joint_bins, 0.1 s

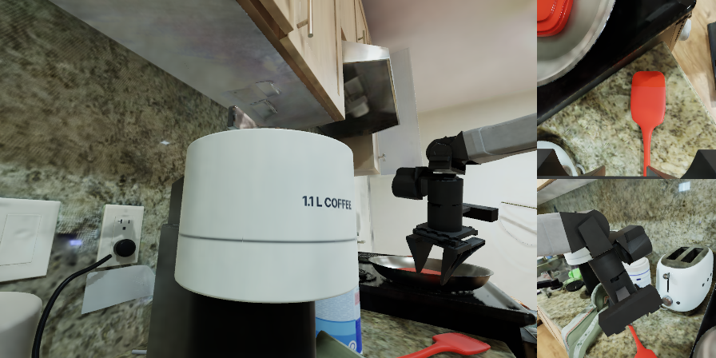R joints -17 126 122 -74 16 98, 459 -145 142, 12 -32 -94, -88 41 -25, 45. Camera 398 438 243, 65 -73 19, -75 -66 2

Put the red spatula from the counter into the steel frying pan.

132 131 127 128 128 131 152
